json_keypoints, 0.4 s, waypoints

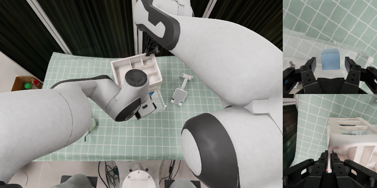R 629 -62 247, -9 26 -96, -95 -32 0, 5. L 388 -22 108, 0 0 -100, -55 84 0, 58. Camera 166 -40 848, 38 0 -93, 3 -100 1
{"right": {"points": [640.0, -92.8, 362.1, 640.9, -57.8, 246.7, 617.4, -65.6, 246.8]}, "left": {"points": [387.8, -21.6, 228.4, 366.2, 10.5, 108.3, 409.0, -54.5, 108.5]}}

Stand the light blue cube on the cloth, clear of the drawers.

{"right": {"points": [639.6, -92.1, 362.2, 638.3, -58.0, 246.7, 618.9, -64.5, 246.8]}, "left": {"points": [386.6, -20.7, 228.4, 376.3, -5.2, 108.3, 397.5, -36.8, 108.5]}}
